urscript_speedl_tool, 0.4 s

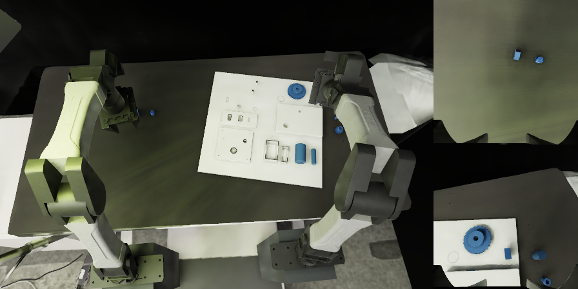R 317 780 484, 11 75 66, 98 0 -17, 53. L -273 757 378, -5 98 20, 97 -1 26, 51. Camera 877, -1 92 40, 100 1 0

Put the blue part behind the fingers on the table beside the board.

speedl(in_tool([0.028, -0.076, 0.049, 0.10, -0.01, -0.13]), a=5) # right
rq_move(69) # right
speedl(in_tool([0.000, 0.000, 0.000, 0.00, 0.00, 0.00]), a=5) # left
rq_move(81) # left
